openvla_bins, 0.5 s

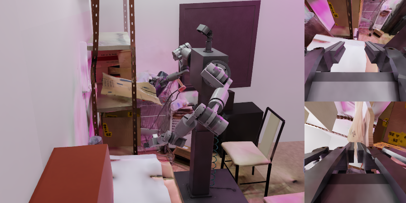R -13 -156 2433, -28 24 -93, -30 90 32, 6. L -1 278 1686, -22 29 93, 96 -10 26, 49. Camera 1060, 0 -94 -34

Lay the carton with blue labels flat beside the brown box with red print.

84 113 111 129 156 74 0 128 128 128 128 128 128 172
